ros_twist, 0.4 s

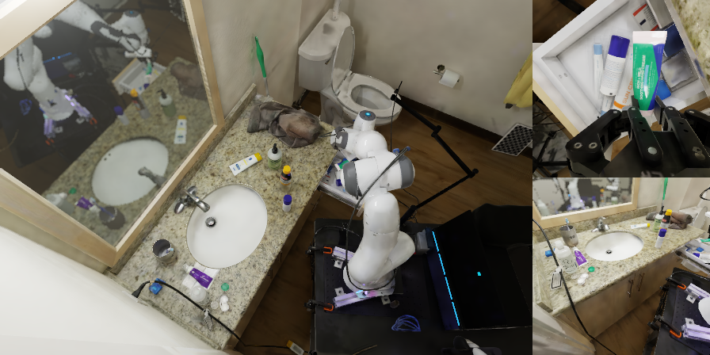R 558 14 10, -4 -2 -100, 86 50 -5, 25. Camera -328 379 1484, 46 3 -89, 6 -100 -1

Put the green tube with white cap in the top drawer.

twist: {linear: {x: 0.015, y: -0.002, z: -0.098}, angular: {x: 0.03, y: -0.03, z: 0.05}}
gripper: {position: 0.000}
